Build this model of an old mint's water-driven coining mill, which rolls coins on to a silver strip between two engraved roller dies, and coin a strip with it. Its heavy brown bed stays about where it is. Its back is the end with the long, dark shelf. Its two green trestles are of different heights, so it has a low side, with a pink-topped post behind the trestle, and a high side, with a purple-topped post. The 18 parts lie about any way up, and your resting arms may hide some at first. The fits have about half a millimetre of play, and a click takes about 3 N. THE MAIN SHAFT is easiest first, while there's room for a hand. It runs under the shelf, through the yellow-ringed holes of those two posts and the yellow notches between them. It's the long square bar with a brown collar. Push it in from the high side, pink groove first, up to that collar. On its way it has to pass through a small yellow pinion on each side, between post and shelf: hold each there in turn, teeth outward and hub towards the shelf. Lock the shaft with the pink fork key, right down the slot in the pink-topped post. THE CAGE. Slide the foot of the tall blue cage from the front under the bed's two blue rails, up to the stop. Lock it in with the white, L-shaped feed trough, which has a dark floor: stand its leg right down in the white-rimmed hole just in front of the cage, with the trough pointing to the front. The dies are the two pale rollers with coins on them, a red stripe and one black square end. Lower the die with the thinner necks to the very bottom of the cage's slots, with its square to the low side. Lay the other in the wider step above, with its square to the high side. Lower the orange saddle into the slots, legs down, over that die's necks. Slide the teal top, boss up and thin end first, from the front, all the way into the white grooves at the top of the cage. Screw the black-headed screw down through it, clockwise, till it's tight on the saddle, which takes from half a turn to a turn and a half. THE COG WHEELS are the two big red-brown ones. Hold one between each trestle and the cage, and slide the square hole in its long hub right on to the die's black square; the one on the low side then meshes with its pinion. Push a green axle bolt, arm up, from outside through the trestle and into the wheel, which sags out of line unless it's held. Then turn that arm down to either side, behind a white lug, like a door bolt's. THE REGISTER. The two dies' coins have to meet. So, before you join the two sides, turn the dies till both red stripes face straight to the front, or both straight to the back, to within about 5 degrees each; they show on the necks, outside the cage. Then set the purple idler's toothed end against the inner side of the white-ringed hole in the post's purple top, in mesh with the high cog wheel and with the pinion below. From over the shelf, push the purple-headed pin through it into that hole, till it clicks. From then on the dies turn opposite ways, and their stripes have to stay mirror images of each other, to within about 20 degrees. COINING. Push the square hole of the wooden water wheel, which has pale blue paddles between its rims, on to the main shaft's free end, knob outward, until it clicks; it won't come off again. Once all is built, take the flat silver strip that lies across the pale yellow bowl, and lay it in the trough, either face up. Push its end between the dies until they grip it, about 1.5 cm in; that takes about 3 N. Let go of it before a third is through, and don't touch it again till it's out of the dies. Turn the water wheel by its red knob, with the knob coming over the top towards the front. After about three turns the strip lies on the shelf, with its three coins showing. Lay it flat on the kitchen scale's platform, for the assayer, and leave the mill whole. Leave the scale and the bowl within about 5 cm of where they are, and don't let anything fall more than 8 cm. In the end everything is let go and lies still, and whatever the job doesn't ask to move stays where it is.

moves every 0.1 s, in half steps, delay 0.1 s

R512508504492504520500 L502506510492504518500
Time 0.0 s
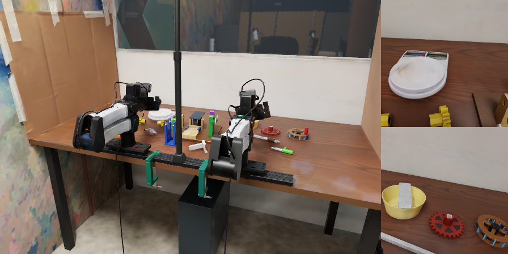C521 R578589555541507591589474462094 L455593600532514594595496469094

R524516506486510539500 L503514520481506537500
R538518510483518566500 L505518532470516560500
R541502515489524581500 L506502540471526572500
R544504516490532591491 L509500548470538577493
R541506519494536596491 L513506548467548578493
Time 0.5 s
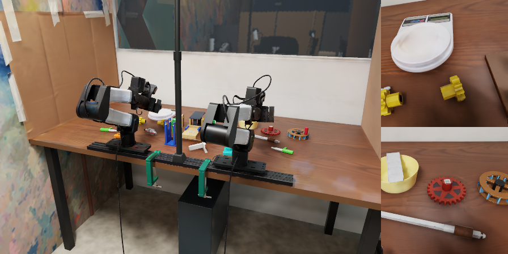C521 R585597556545538581588495453092 L455601604528546584590517461092

R540504522498542594486 L514508550464558572489
R541500526500546594490 L515504554466566563492
R541502526498550590485 L515504558464574553490
R542500527500554587490 L517508558463580545493
R542504527497558586486 L519508563463586533495
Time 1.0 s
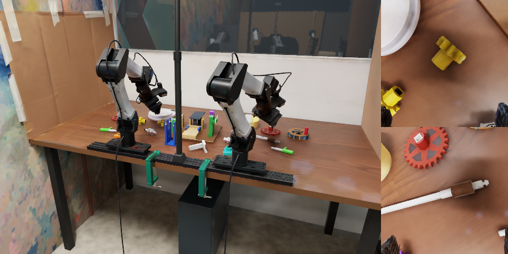C521 R594606557530574560559535427069 L456609612522586547556528422075

R544498529498562584490 L521514563461590522500
R544500529495566580486 L524532560465584510500
R544504529492566579490 L529550556470578500500
R545506531489568576494 L531558538483558493500
R547508530489570574500 L530560525493542492500
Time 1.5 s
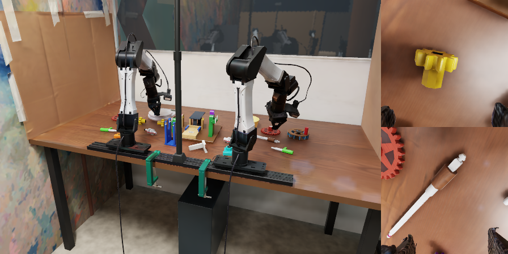C521 R602611559503591541500541409048 L459619621521598504508502400072

R545514531483572572500 L522532513499524492500
R543520531482572573500 L517510513504514492500
R536534534479566565500 L515498512504508492500
R527544535479558559500 L515496512504504492500
R507550538483540542500 L514496510502502493500
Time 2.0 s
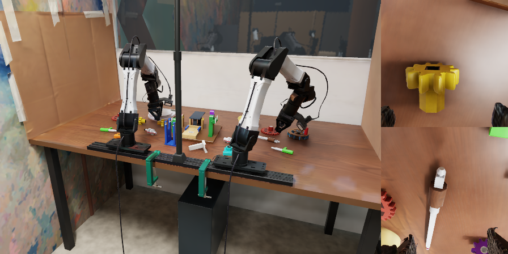C521 R609618563472592529448512415047 L461625622522598498496499400072

R495552538491524529500 L512496510502502493500
R493530528497514516500 L512498509502502495500
R497512522500508506500 L509498507
R501498521 L505500502
R502498518 L503500503
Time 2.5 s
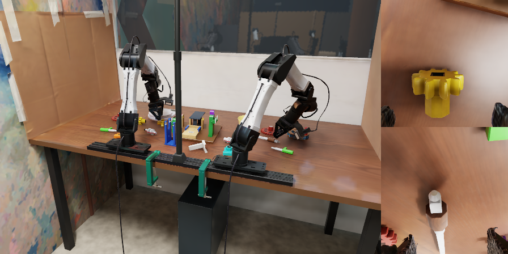C521 R609626565462588527436496423047 L462624623524597499495500400072

R502498516
R502498516
R503498514
R501500508
hold
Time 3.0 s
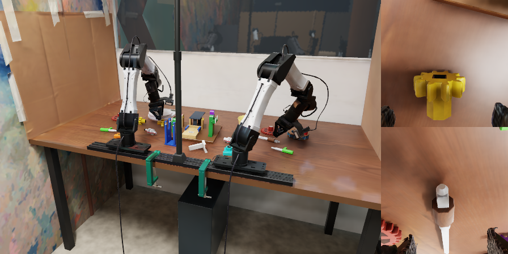C521 R609626567462588528435497424047 L462624623525597499494500400072

hold
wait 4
R503500501498500501500
R503500501496498501500
hold
hold
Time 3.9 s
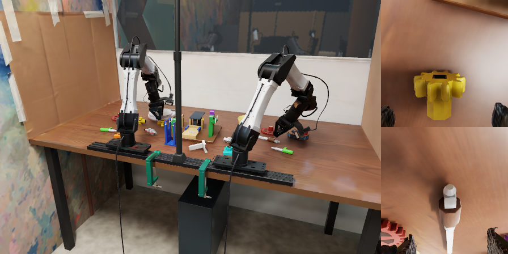C521 R610626568462588529435497424047 L462624623525597499494500400072

R498500494
R498500494
R498500494
R501502496
hold
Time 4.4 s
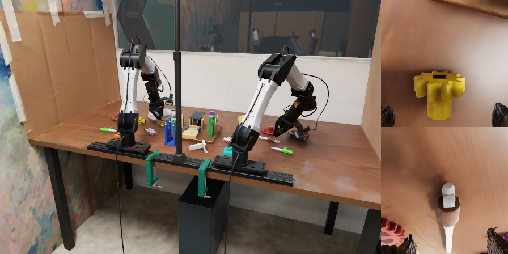C521 R609626568461588528436496424047 L462624623525597499494500400072

hold
R501500497
R503500497501500497500
R503500497
R503500497
hold
R501500496
R501500496
R499500496
R497500497
R497498497
R499496498
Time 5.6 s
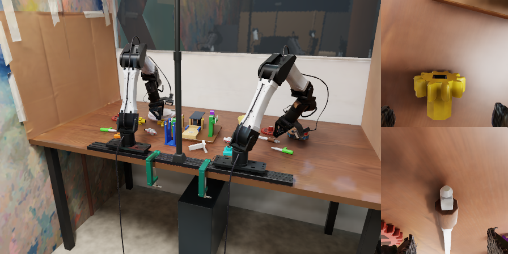C521 R609626568461588527436496423047 L462624623525597499494500400072

R500494500
R500494500
R500494500
R500494500
R503494501
R503496501
hold
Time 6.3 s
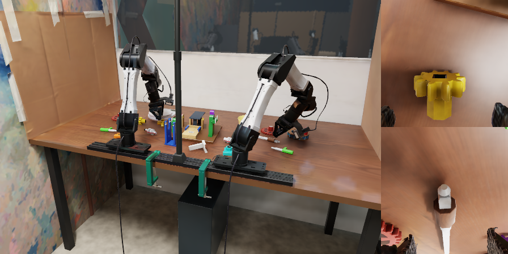C521 R609626568461588527436496423047 L462624623525597499494500400072

hold
hold
R501496502
hold
R503498501
R503498503
R503498501
R501498502
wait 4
R490518508499502503500 L504514501498502501500
R483534512 L509524501496502501500
R474544510496500506500 L511530502
R461550504493500511500 L511532500
R465552502491502512500 L508530499
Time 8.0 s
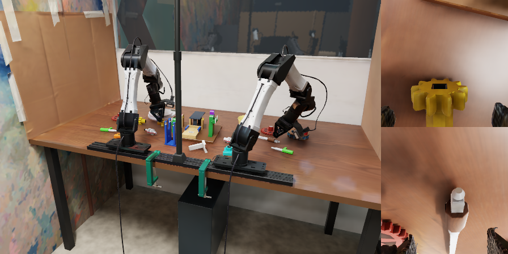C521 R610628570464589530436500423047 L464628624524597498493499400072

R466552500491504512500 L504530494
R467550497490504512500 L502532487492498503500
R466552493488502515500 L500532481490496502500
R469548492490502514500 L499528479492496501500
R470550494490502512500 L498524484494496502500
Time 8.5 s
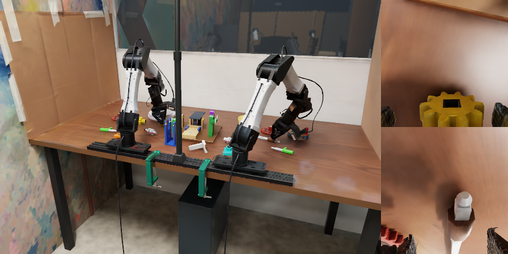C521 R608631572465589530437502423047 L466631626524597499491501400072

R471548496491504512500 L500526483494496502500
R471550498491504512500 L500530483494496502500
R472546493490504514500 L497528480492494501500
R471542489490502514500 L494524477492494501500
R471538489490502514500 L494518479492494501500
